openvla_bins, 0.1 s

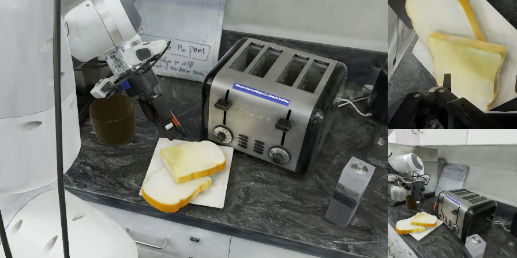R -57 15 902, 44 87 22, -33 -7 94, 72. Camera 700, 0 -74 -68

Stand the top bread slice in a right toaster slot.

132 136 130 127 128 132 209
